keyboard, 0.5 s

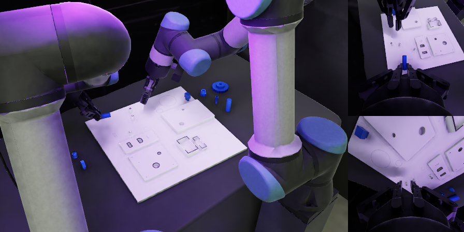R -95 753 977, -35 94 1, -20 -6 -98, 27. L -245 746 880, 45 88 17, 35 0 -94, 13. Camera 835, 0 65 76, 100 0 0

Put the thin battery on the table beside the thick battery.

R> d90 f10 w30 e30 l4 L> x13
